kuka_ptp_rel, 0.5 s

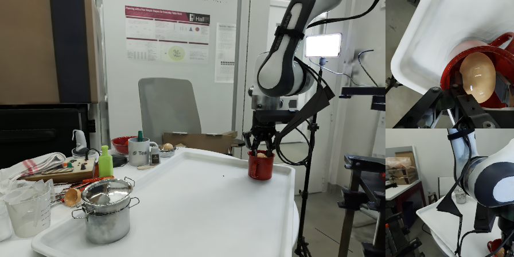R joints -41 37 3 -128 -10 165 32, 424 -307 70, 0 1 -100, 87 50 1, 43. Camera 345 485 323, 38 -90 -20, -92 -39 1

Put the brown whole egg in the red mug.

PTP_REL {A1 0.15, A2 0.08, A3 -0.15, A4 0.08, A5 0.30, A6 0.01, A7 -0.26}
GRIP(2.9)
